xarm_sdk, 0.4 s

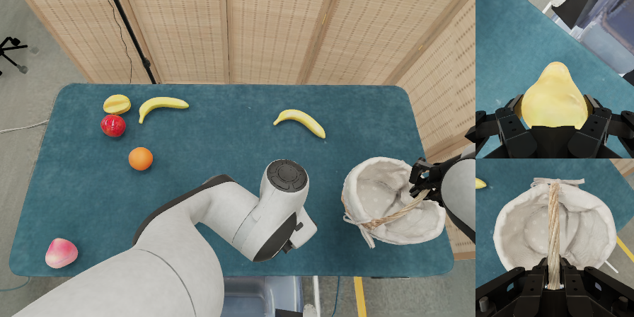R 420 -361 325, 1 1 -100, -60 -80 -1, 7. L 323 -84 124, -17 -8 -98, -71 70 6, 72. Camera 238 12 851, 36 4 -93, 14 -99 1
right.set_servo_cartesian([420.0, -361.5, 324.9, -179.4, -0.1, -36.9])
right.set_gripper_position(69)
left.set_servo_cartesian([322.6, -84.1, 123.9, 176.3, -10.2, -134.1])
left.set_gripper_position(717)

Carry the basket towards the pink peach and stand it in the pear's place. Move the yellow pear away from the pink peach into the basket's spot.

right.set_servo_cartesian([425.3, -364.3, 321.1, -180.0, 0.1, -36.7])
right.set_gripper_position(0)
left.set_servo_cartesian([336.8, -138.9, 65.2, 175.0, -10.9, -132.9])
left.set_gripper_position(319)
